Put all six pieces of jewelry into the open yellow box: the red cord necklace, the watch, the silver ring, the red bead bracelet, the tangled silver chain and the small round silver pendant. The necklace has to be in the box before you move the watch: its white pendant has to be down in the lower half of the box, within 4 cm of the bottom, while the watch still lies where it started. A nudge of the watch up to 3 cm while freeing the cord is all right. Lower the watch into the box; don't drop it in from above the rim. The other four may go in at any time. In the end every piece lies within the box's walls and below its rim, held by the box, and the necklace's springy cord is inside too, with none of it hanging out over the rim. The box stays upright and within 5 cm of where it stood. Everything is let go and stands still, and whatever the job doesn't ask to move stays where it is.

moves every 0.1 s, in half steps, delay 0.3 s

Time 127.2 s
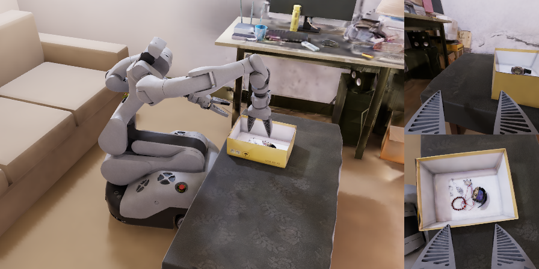C534 R573757638510598518588500452093e506669577 L543778727591538487486499401119e381725732 E500536

hold
hold
hold
hold
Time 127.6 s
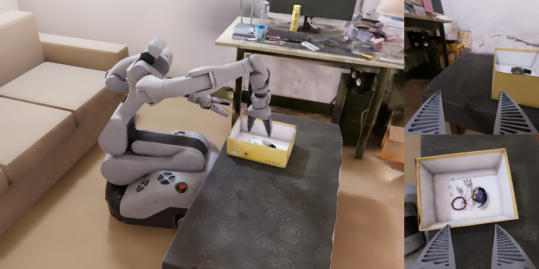C534 R573757638510598518588500452093e506669577 L543778727591538487486499401119e381725732 E500536

hold
hold
hold
hold
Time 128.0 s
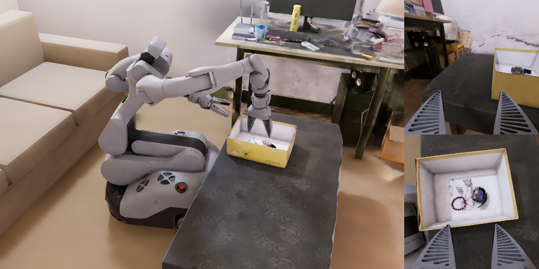C534 R573757638510598518588500452093e506669577 L543778727591538487486499401119e381725732 E500536

done
